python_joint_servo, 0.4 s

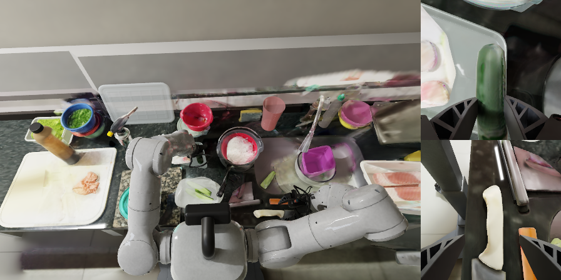R joints -100 48 36 -121 43 -42 28, 171 -340 75, 2 58 -82, 100 -2 1, 63. L joints 137 98 -101 -96 152 17 3, 485 52 63, 29 -21 -93, 19 -94 27, 33. Camera -86 -5 1136, 52 -1 -85, -2 -100 0
right.servo_j([-1.741, 0.845, 0.621, -2.104, 0.759, -0.730, 0.497])
right.gripper.move(0.063)
left.servo_j([2.395, 1.703, -1.769, -1.681, 2.656, 0.289, 0.051])
left.gripper.move(0.033)

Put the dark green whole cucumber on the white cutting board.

right.gripper.move(0.064)
left.servo_j([2.369, 1.687, -1.753, -1.699, 2.650, 0.293, 0.061])
left.gripper.move(0.000)
